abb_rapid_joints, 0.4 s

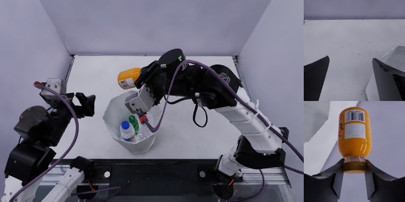R joints 60 94 128 -68 3 -87, 239 30 432, 46 70 -55, 32 45 84, 38. L joints -20 31 60 -37 -10 -7, 211 258 358, 98 -15 -13, -14 -99 9, 81. Camera -110 10 854, 51 0 -86, 0 -100 0
T_ROB_R: MoveAbsJ [60.4,94.3,128.4,-67.8,3.2,-86.5], vmax, fine, tool0;
T_ROB_R: g_MoveTo 37.7;
T_ROB_L: MoveAbsJ [-20.0,30.8,59.8,-36.7,-10.1,-7.0], vmax, fine, tool0;
T_ROB_L: g_MoveTo 81.3;

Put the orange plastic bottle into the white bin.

T_ROB_R: MoveAbsJ [63.6,101.0,141.2,-81.1,-1.6,-96.0], vmax, fine, tool0;
T_ROB_R: g_MoveTo 0.0;
T_ROB_L: g_MoveTo 81.7;
